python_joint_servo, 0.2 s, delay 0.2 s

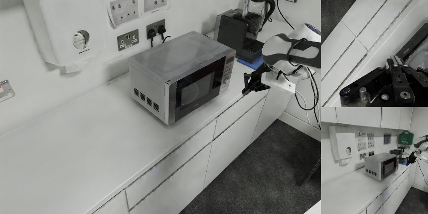R joints -8 -2 -16 -119 28 128 -5, 576 -177 202, 37 24 -90, 49 77 41, 0. Camera 42 561 862, 64 -39 -66, -52 -85 0
arm.servo_j([-0.137, -0.032, -0.283, -2.076, 0.494, 2.236, -0.088])
arm.gripper.move(0.000)

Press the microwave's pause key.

arm.servo_j([-0.180, 0.154, -0.289, -2.002, 0.962, 2.399, -0.249])
